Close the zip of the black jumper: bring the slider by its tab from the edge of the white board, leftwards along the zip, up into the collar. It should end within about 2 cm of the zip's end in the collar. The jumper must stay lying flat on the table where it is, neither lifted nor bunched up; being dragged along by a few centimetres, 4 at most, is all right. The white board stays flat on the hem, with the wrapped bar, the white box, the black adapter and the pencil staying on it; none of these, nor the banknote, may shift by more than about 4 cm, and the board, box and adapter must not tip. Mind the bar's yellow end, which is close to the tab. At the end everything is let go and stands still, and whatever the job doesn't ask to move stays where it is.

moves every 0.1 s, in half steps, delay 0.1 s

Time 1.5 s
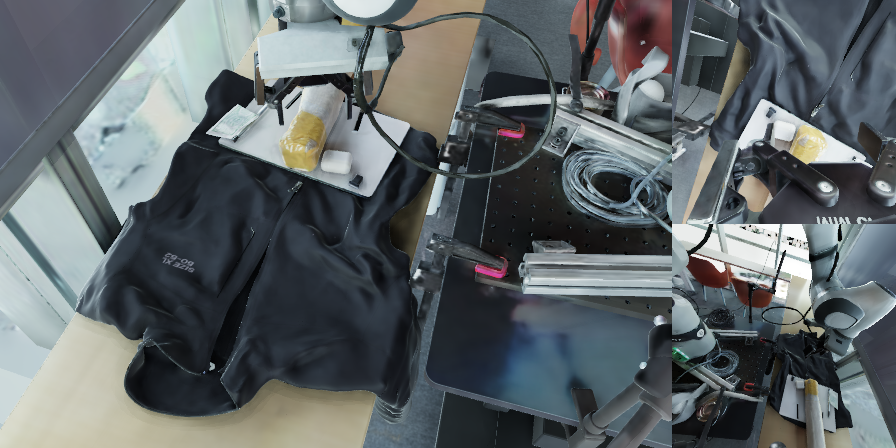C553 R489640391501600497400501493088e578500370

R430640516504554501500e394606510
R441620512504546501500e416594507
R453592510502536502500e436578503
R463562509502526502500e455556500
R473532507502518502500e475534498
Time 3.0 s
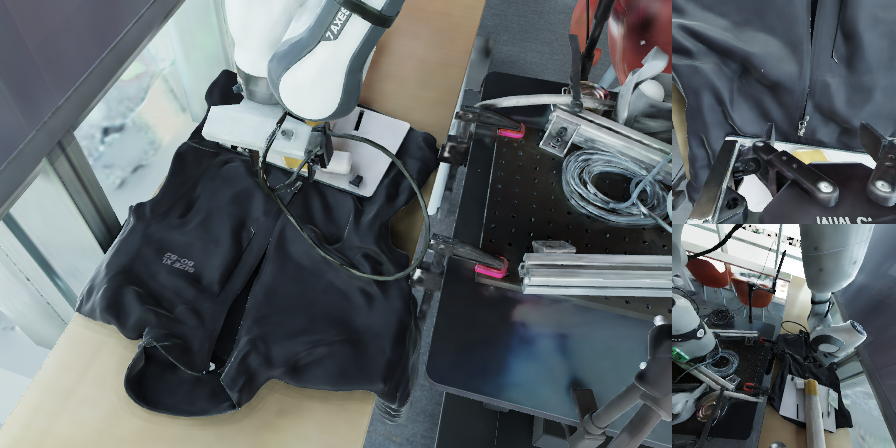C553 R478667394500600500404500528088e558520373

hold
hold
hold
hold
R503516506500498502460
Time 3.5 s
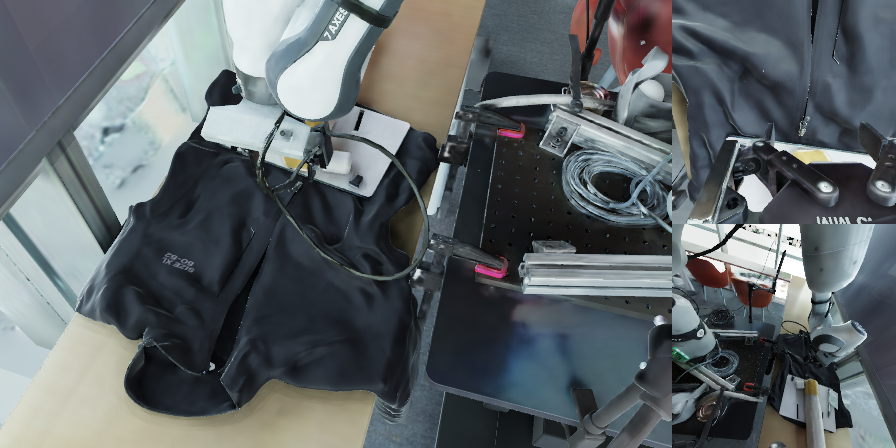C553 R478667394501600500404501528088e558520373

R506532511500498502460
R508546513500498502460
R505552515500498502460
R498548514501498504465
R492542514501498506474
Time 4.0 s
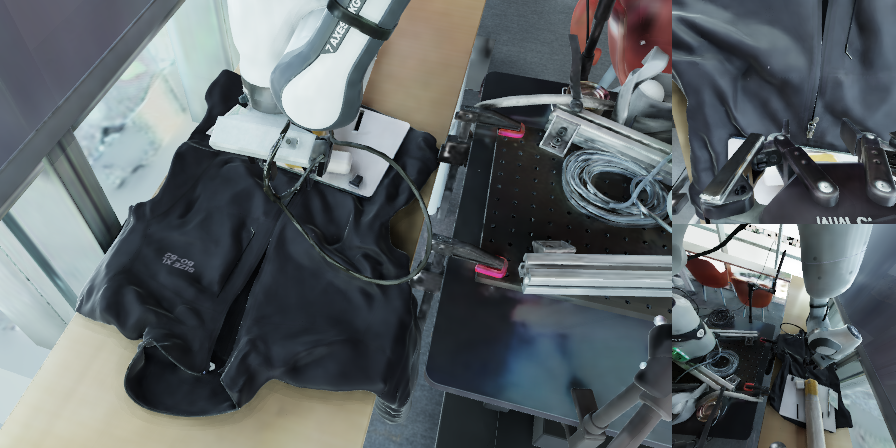C553 R480672395503600500404503528053e557522373

R490534512499496506484
R490528510499496508493
R490526510499496508500
R489524508499496508500
R489524506499496506500
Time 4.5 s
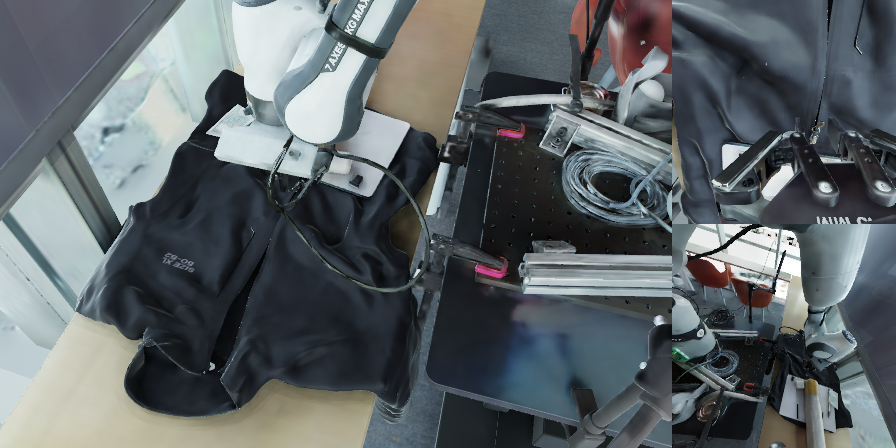C553 R481678396503600500404503529032e554526374

R489518506499496506500
R489514506499496506500
R489510506499496506500
R489508506499496506500
R489506506499496506500
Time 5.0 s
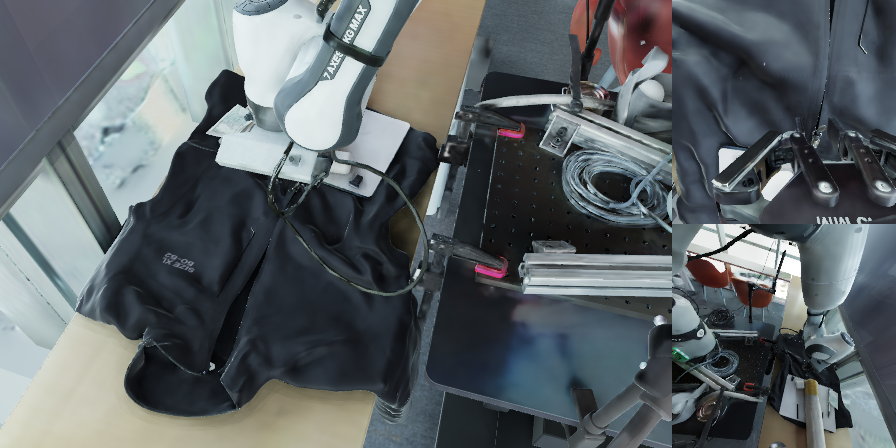C553 R481680396503600500404503529032e553528374

R491506506499496506468
R491504506499496506468
R493504505499496506470
R492504503499496506480
R496504501499496504486
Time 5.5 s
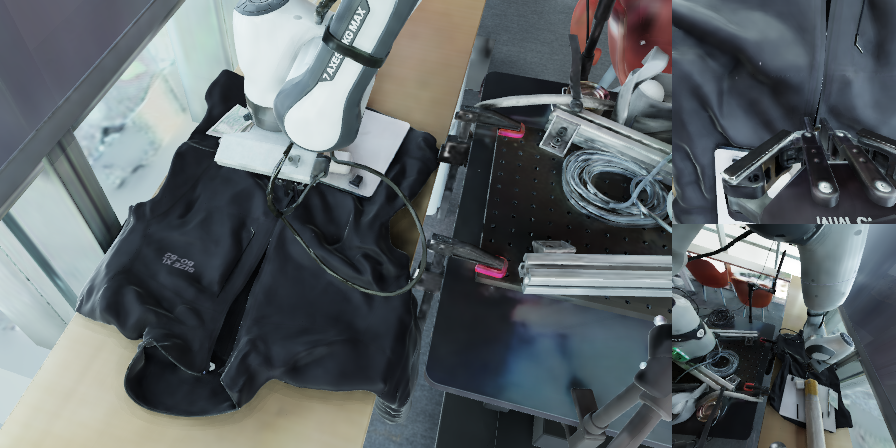C553 R480680396502600501404502528013e553529374

R496502501499496504487
R498500500499496504487
hold
hold
hold
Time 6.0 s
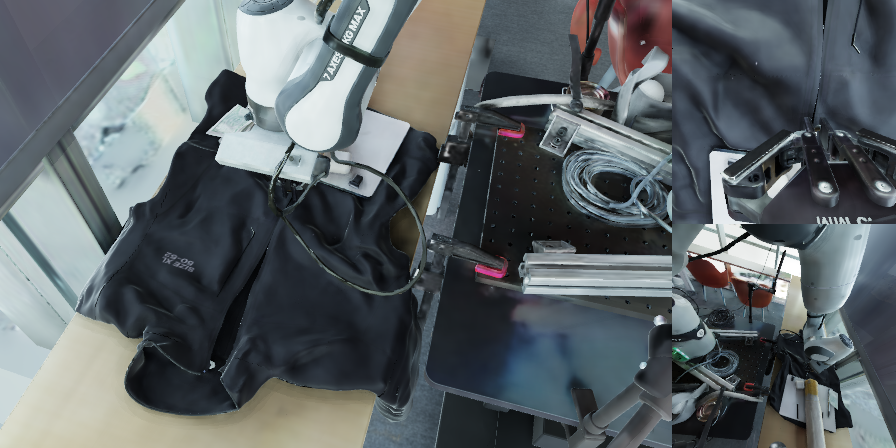C553 R479681396500600500404500528014e553529376

R504498499
R504496499
R502496500
R502496500
R502496500
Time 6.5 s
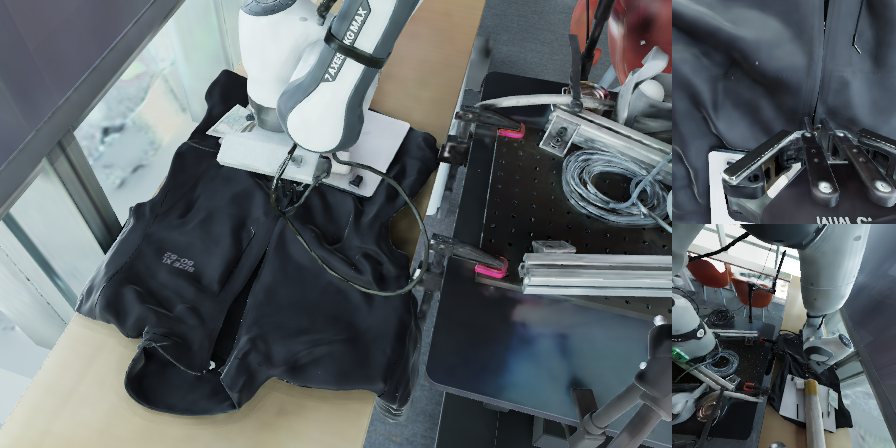C553 R479681396500600500404500527014e553529376

R502496500
R502496500
R502496500
R502496500
R502496500
R502496500
hold
R498498486
R494498475
R487498449
R481498428
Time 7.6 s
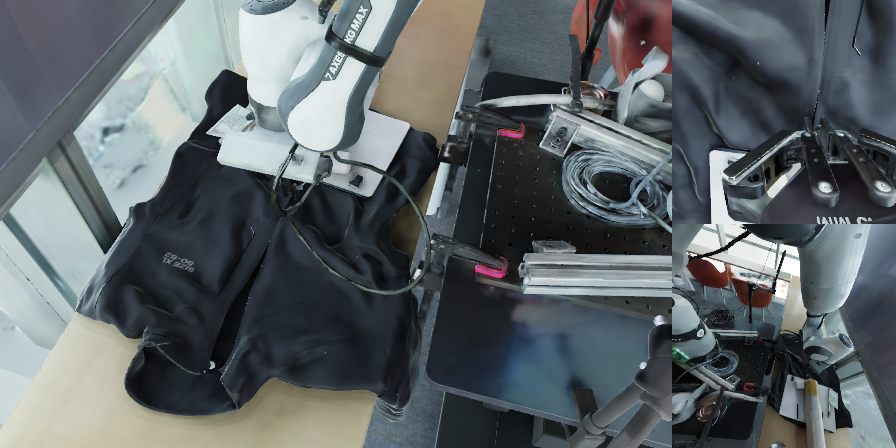C553 R479681395500600499403500526014e553529374

R477496413
R475496405
R473496405
R474496407502506498490
R472496409502506498490
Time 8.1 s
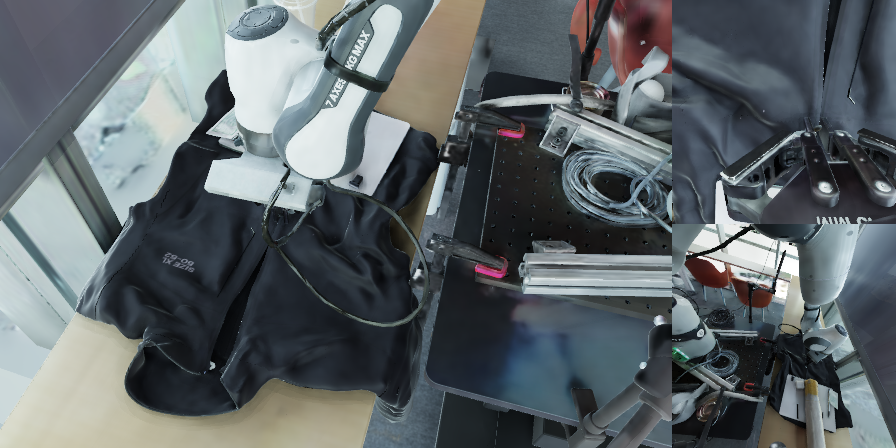C553 R476680382499600499403499524014e552529369

R470494410502506498490
R468494412502506498490
R466496412501508496490
R466496412501508496490
R466498412501508496490
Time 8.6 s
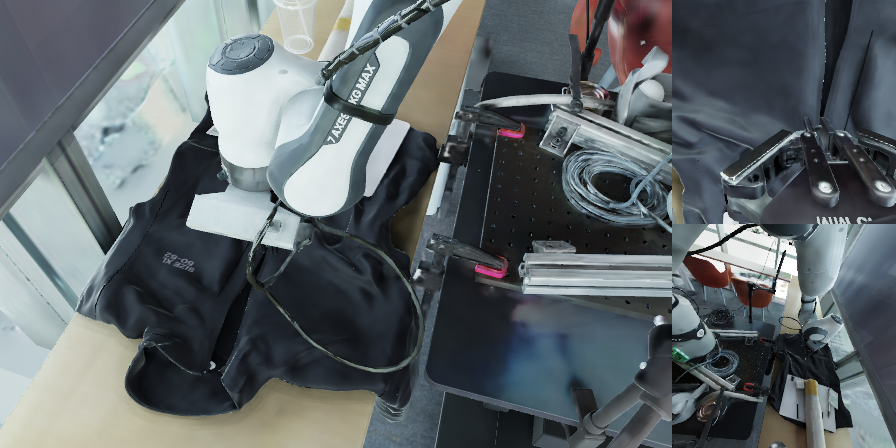C553 R472679367498600499403499524014e552529362

R466502412501508496490
R466504412501508496490
R466506412501508496490
R464508411501508496490
R464508411501508496490
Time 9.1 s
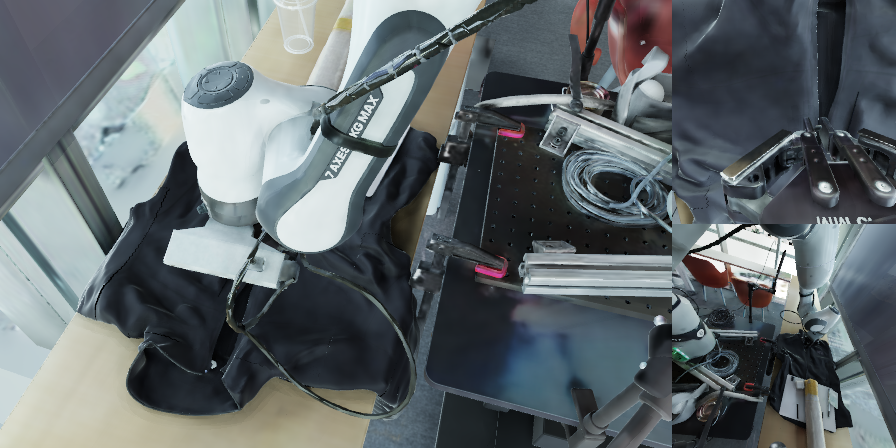C553 R469677353498600499403499523014e551529355

R464508409503508495490
R464508409503508495490
R464508409503508495490
R464508411503508495490
R464508413503508495490
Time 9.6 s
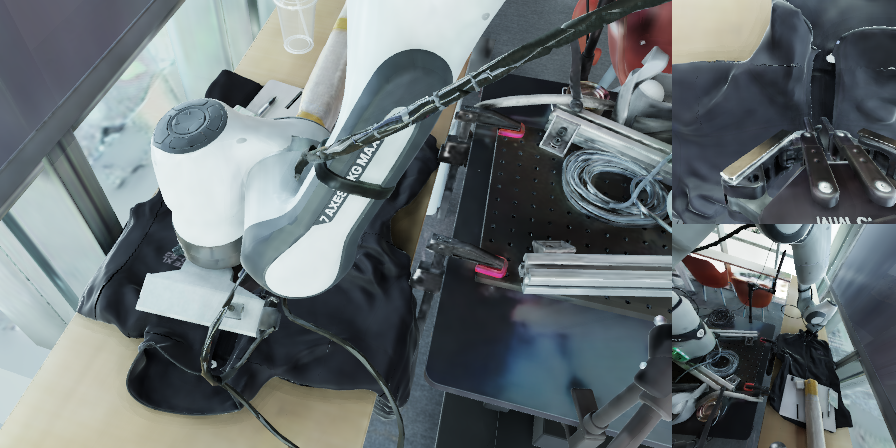C553 R464676337499600499403499523014e551532348

R464510413503508495490
R467510414503508495490
R472512434503508495490
R475512441503508495490
R477512447503510495490
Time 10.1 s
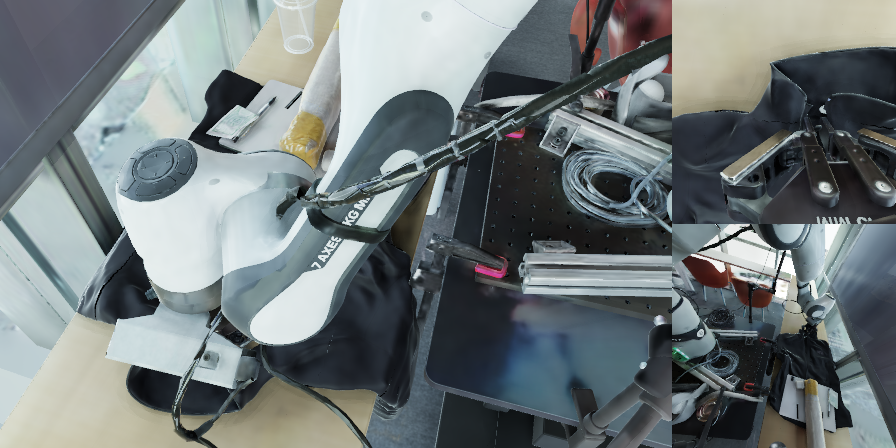C553 R460676324499600498403499523014e550536343

R479512451504510497490
R480514455504510497490
R483514458504510497490
R484514464504510497490
R484514466503510495490
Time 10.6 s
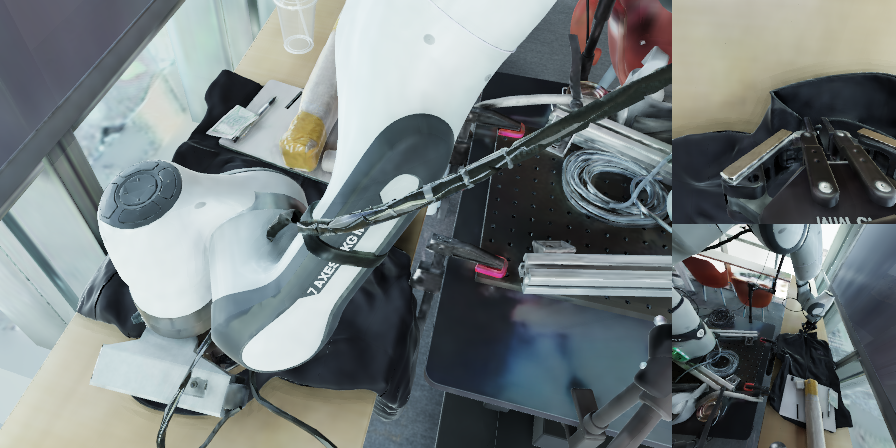C553 R458675317499600498403499523014e550538340

R484512468503510495490
R484514468503510495490
R487514470504510497490
R490514475504510497490
R491514481504508497490
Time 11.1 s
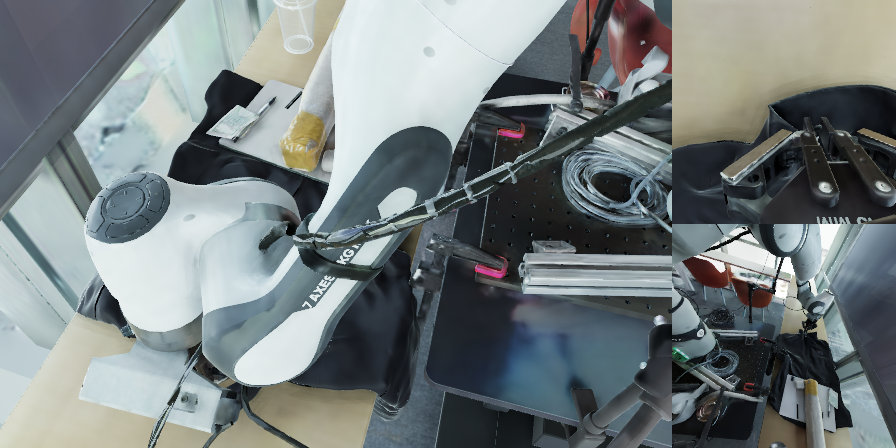C553 R457675314499600498403499523014e550540339

R491514485506508497490
R492514487506510497490
R492514489506510497490
R492514489506510497490
R492512491504508497490
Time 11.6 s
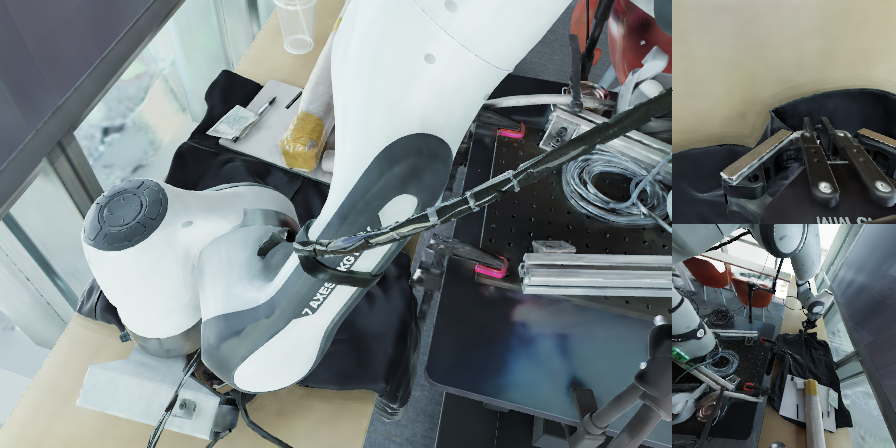C553 R457676313499600498403500524014e550541338

R491508495504506497490
R492502499
R494498501
R496498503
R499498504
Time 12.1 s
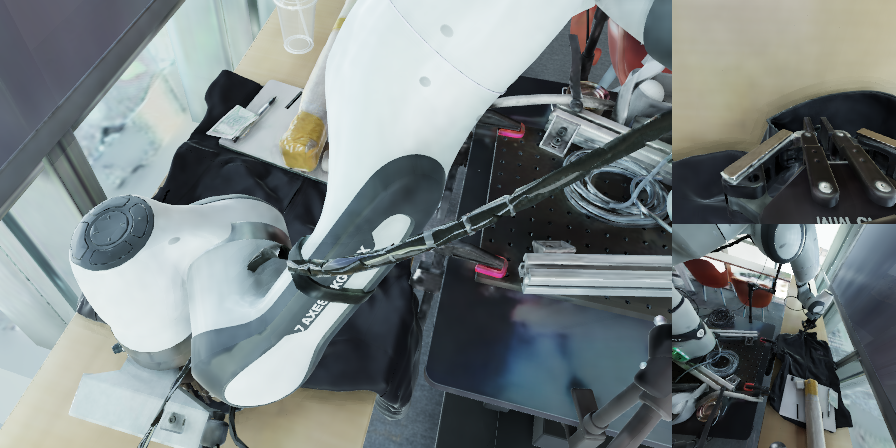C553 R456677311501600500404501527014e549544337

R501498504
hold
hold
hold
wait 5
R502498502498500500526
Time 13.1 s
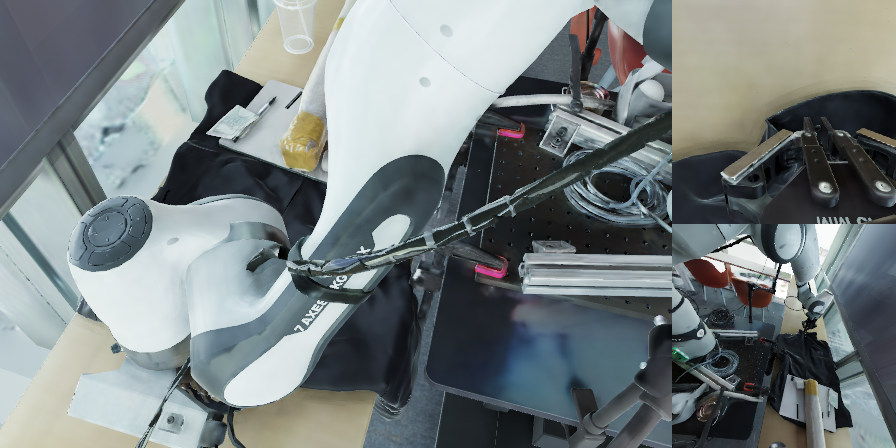C553 R456677312501600500404501527013e549544337

R502496502498500500527
R502484502498500500540
R502470500498500500533
R504448497498500500540
R507430495498500500533
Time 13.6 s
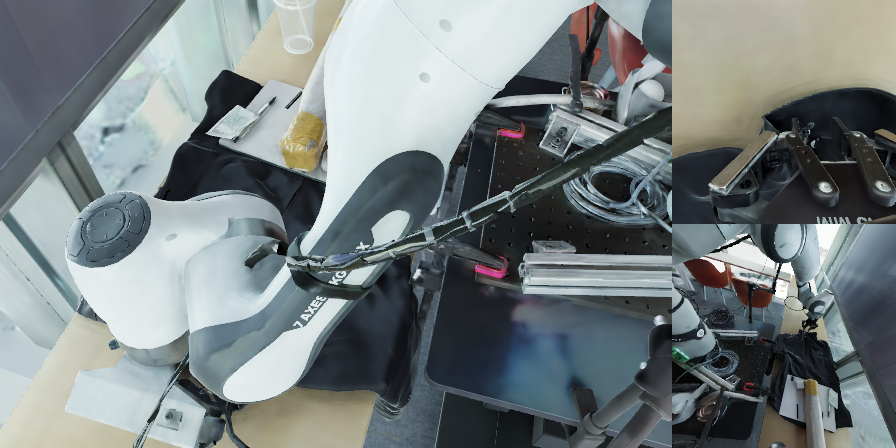C553 R454676312500600501404500527043e549543337

R513424496498500498540
R522422498499500496531
R526436499499500494522
R526450499499500494514
R526470497499500494505
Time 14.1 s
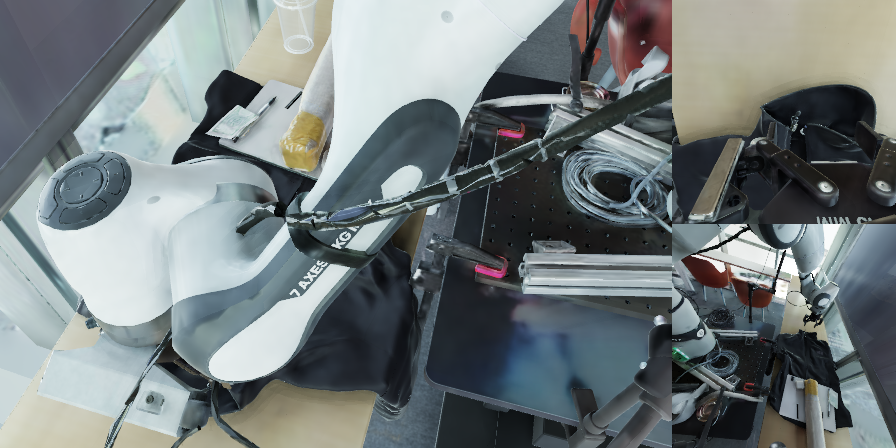C553 R453664312498600500404498527086e551536338

R524486498
R522494498
R522496496
R520496497
R518494497
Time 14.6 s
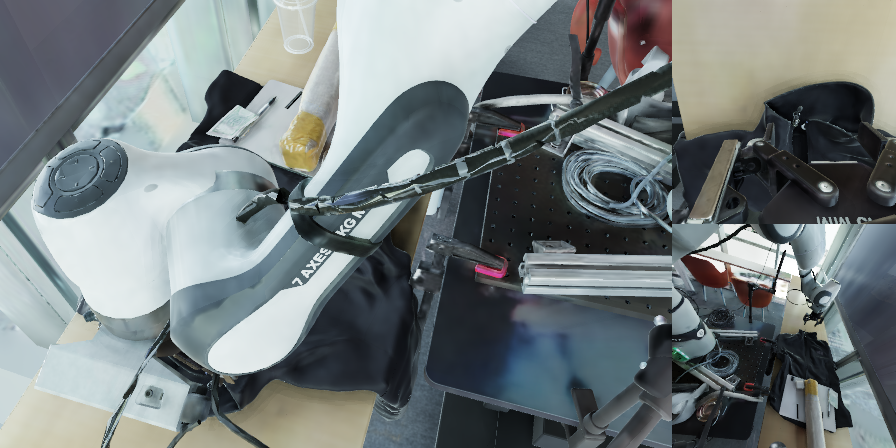C553 R454662312499600501404499527088e552534338

R515494495
R511494494
R509494492
R505498493
R503500495
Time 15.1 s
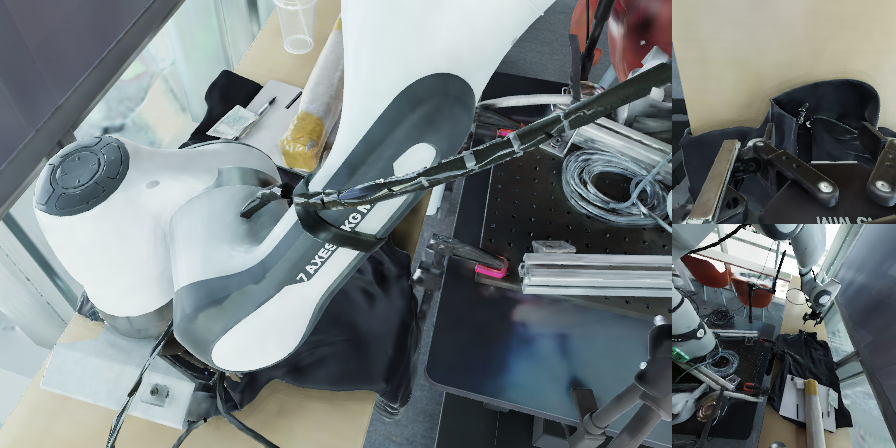C553 R456661312500600501403500526088e553533338

R499502496
hold
hold
hold
hold
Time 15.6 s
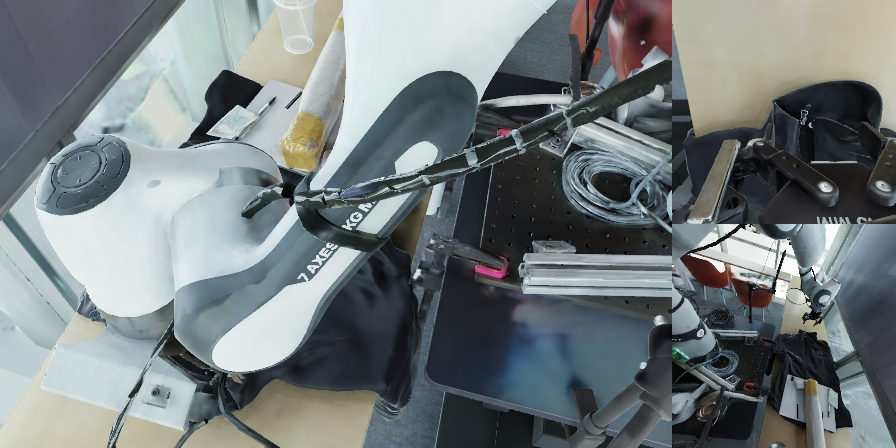C553 R456661312501600500404501527088e553532338

hold
hold
hold
hold
hold
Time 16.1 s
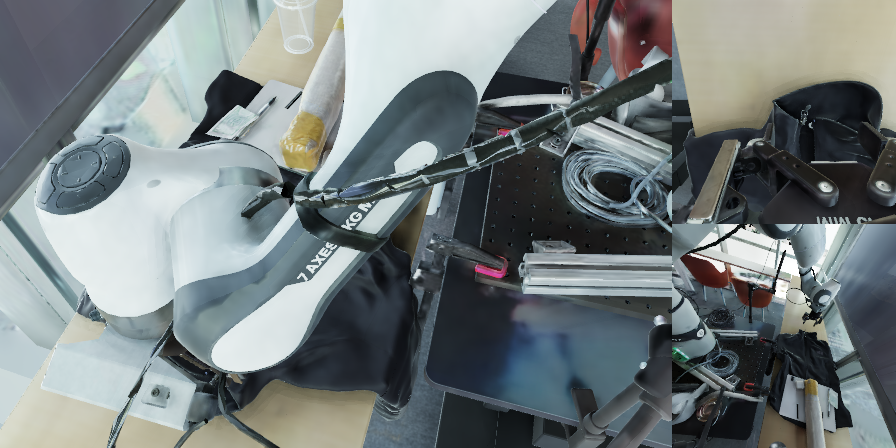C553 R456661312501600500404501527088e553532338

hold
hold
hold
hold
hold
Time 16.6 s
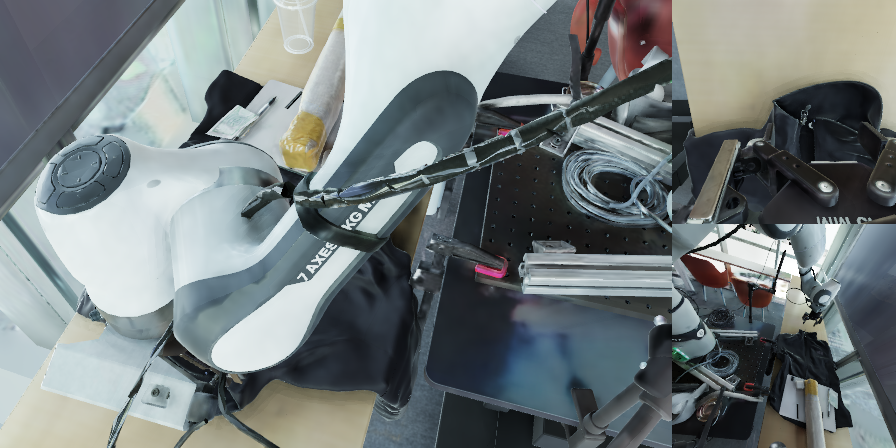C553 R456661312501600500404501527088e553532338

hold
hold
hold
